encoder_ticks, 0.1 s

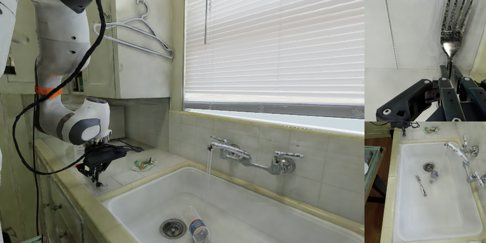R joints 21 15 35 -150 20 176 -66, 253 416 199, -2 30 -95, -99 -16 -3, 8. Camera 130 -351 567, 59 79 -18, 80 -60 1
2290,2219,2449,343,2280,4045,1298,8

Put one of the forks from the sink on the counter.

2304,2238,2437,369,2278,4046,1316,0
